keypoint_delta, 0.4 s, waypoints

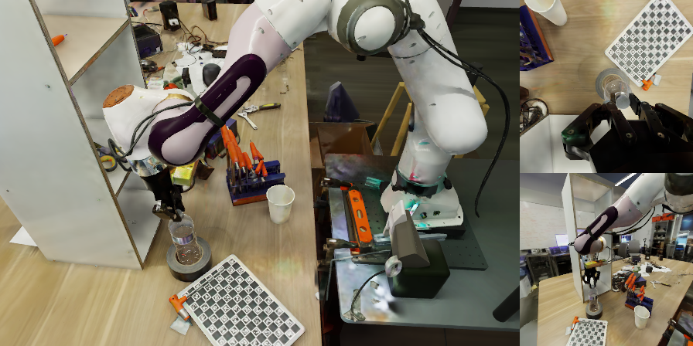R -205 708 585, 19 98 -2, -10 0 -100, 26. Camera 943, 0 70 72, 100 0 0

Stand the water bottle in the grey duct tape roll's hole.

R504533501493501476498501528
